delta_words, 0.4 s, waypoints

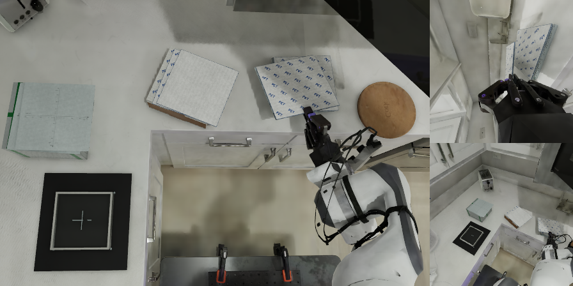R 303 858 294, -22 23 95, 5 97 -22, 5. Camera 990, 6 97 23, 100 -6 0

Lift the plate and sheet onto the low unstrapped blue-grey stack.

R right 45 down 26 away 38 tipnear 1 cw 9 close 5
